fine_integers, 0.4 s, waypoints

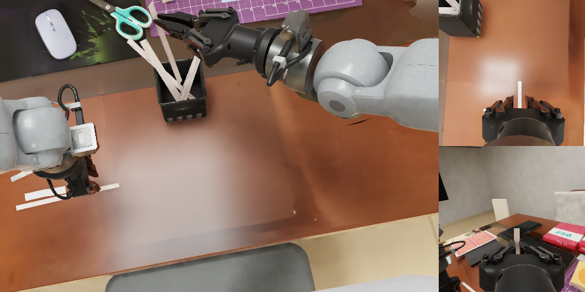R 560 1 300, 56 79 -25, 79 -60 -13, 11. L 395 171 48, 1 -12 -99, -100 -6 0, 26. Camera 113 -11 1061, 29 -5 -95, -17 -99 0
56037,116,29953,-19046,-8254,-13793,1092,39492,17058,4808,22205,-20978,1409,2616

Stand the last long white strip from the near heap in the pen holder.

55637,40,23683,-19143,-8286,-13653,0,39499,16501,1889,22211,-21016,1417,1630
